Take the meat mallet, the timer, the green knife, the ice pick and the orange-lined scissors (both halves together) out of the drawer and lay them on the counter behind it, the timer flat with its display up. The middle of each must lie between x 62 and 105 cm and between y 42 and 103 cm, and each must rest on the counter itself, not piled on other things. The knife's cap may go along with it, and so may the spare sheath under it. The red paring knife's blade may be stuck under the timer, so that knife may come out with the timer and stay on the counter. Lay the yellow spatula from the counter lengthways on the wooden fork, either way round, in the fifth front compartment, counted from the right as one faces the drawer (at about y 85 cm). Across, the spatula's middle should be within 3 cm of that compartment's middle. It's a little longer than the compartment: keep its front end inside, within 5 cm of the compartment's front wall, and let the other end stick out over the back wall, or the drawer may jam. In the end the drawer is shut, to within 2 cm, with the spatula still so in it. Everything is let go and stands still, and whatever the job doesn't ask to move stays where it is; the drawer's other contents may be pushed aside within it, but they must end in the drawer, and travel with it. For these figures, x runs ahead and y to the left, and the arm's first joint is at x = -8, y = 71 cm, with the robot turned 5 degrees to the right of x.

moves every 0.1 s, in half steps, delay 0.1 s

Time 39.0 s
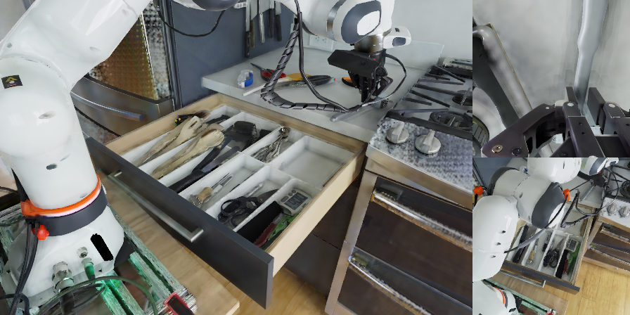C535 R600595460523596514447500585019e485505392

R428436430487492505500
R417470423484490506500
R411490420482488505500
R411502420481486502500
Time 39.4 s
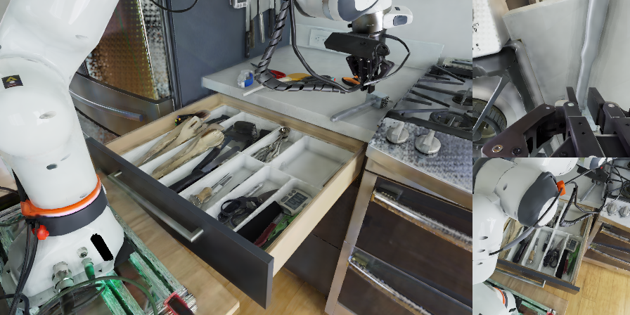C535 R593584451522597509445505583019e478492387

R432502443487488501500
R435500444489488500500
R436498442489488500500
R433498434487486499500
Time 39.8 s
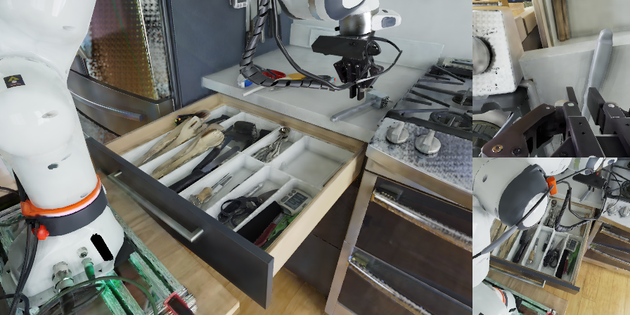C535 R583585441520598502441510580019e471483384

R447496452490488498500
R445494451490488498500
R444494450490488498500
R439494441488486497500
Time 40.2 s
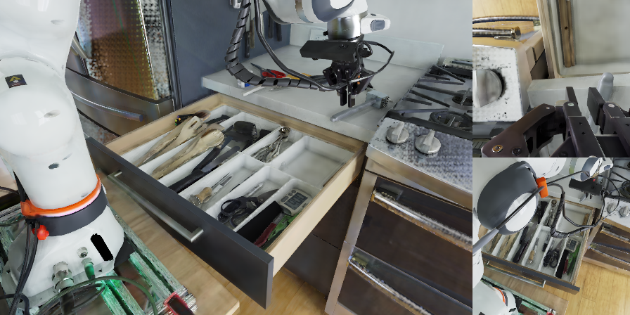C535 R574586432519598496438515577019e465477380

R454492457492488499500
R453490454490488498500
R452490452490488498500
R446494445488486497500
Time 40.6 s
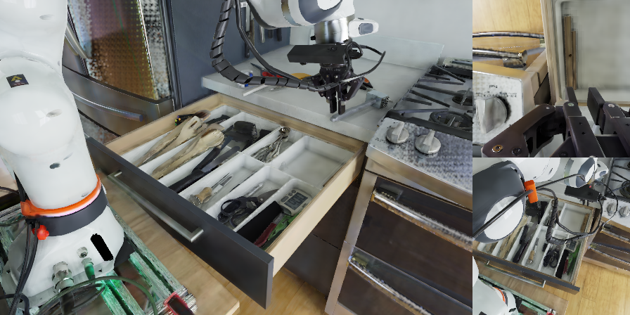C535 R565587423519598490434520573019e459472376

R459492459493488497500
R457494459493488497500
R454494455491488496500
R449496448489488495500
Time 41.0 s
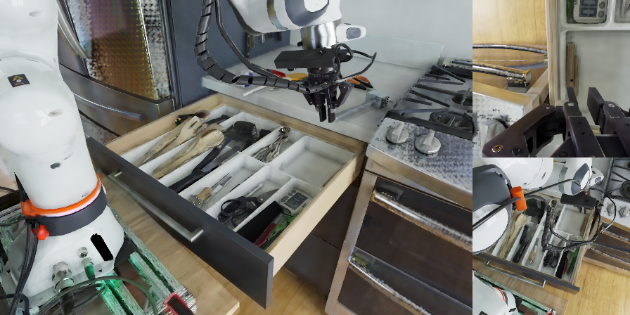C535 R556588414519597485430524568019e453468372

R464494464492490494500
R462494463496494494500
R459496459500496496500
R454500451
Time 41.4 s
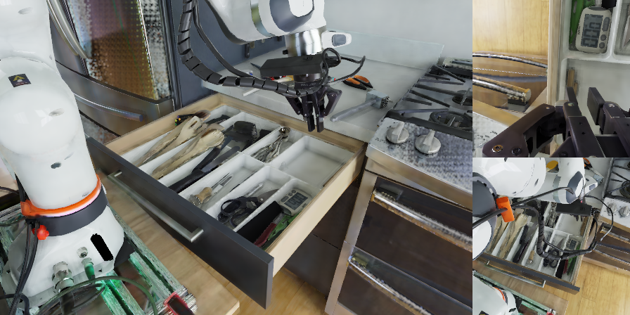C535 R548590406519596480427527562019e447466368

R468494464501500494500
R467496461503500493500
R466498458503500493500
R460502449503502493500
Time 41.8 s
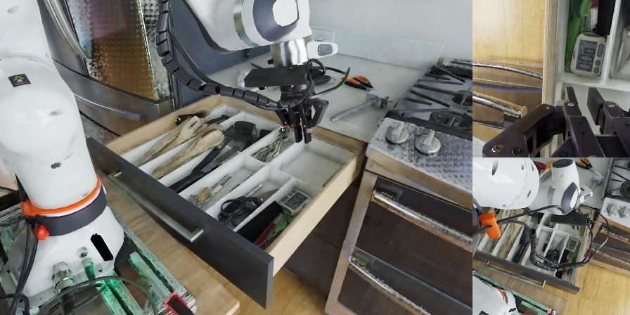C535 R539593398519596480426528561019e442463363

R474496460503502493500
R473496457503502493500
R474498455503502493500
R469504447503502493500
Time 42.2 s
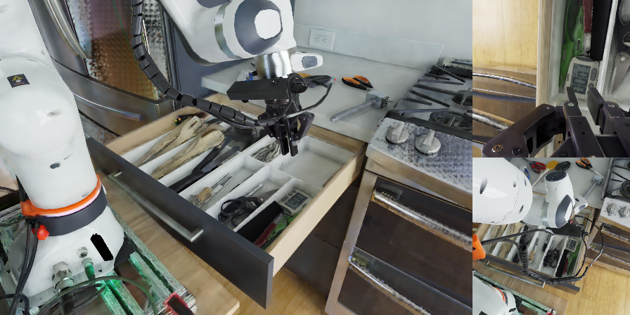C535 R531596391519596479426528561019e437462359

R481498459503502493500
R480500456505502494500
R479500453503502493500
R475504445504502491500
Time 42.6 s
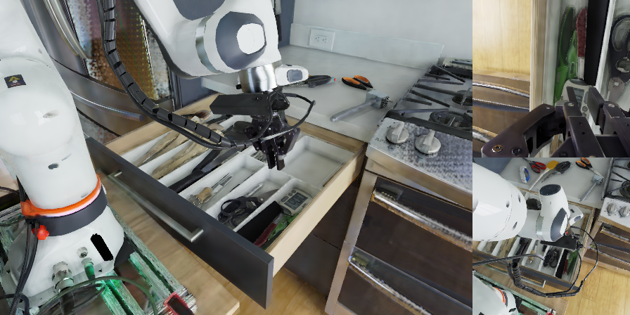C535 R522601382519596480426527561019e432461354

R487498457504502491500
R494510455504502491500
R501522454503504493500
R504534451501504492500
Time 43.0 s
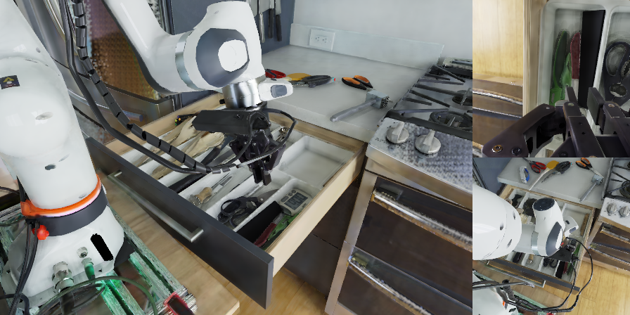C535 R514605375519596481425527561019e429461351

R514528460501504494500
R528532471501504494500
R542532480501504494500
R551534484501504494500
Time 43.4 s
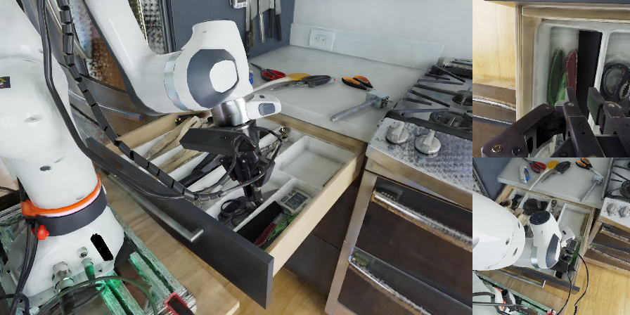C535 R510611370520596481426528561019e431461352

R553534485
R559528485
R563520487
R565516488498504495500
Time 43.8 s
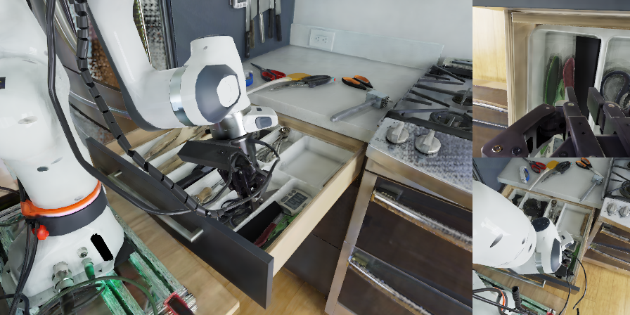C535 R508617368520596482426527562019e438462354

R565514488498502495500
R565514488498502495500
R565514488498502495500
R562508489499504493500
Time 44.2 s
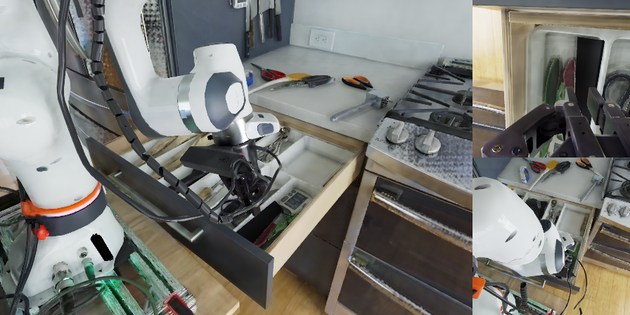C535 R509620368519596482426526561019e442463356

R561504491499504493500
R560498490499502493500
R560496490499502493500
R560494490499502493500
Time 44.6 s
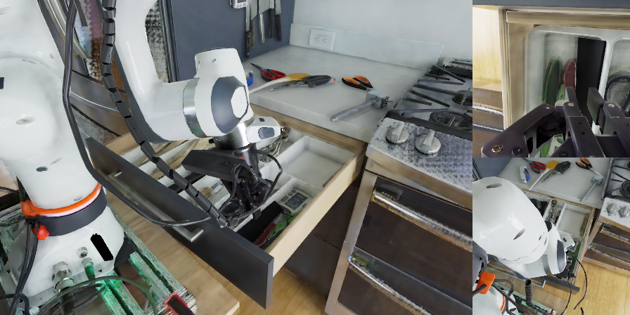C535 R509621367519596482426526562019e445464357

R559492492499502493500
R553494494498502495500
R541496497
R524498500
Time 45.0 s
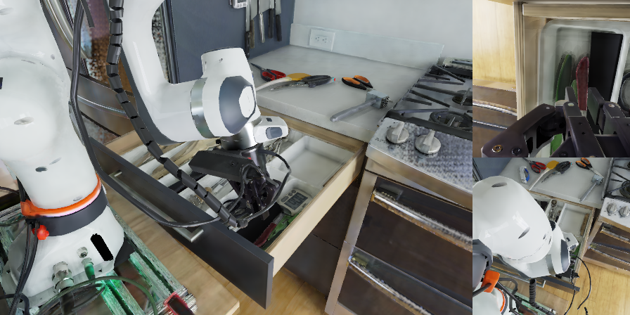C535 R515621366521596481427528562019e447464357

R510500502
hold
R496498505
R496496505
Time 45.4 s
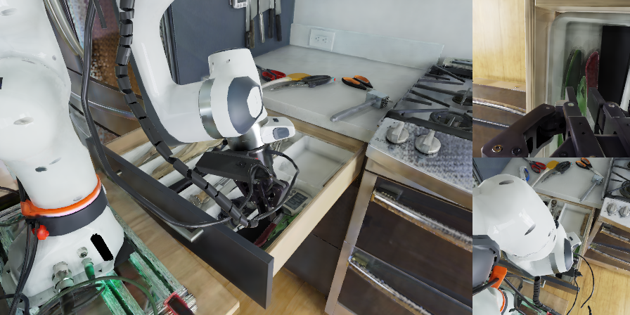C535 R517621366522596481427529562019e449465358

R497496503
R496496500
R496496498
R496496498
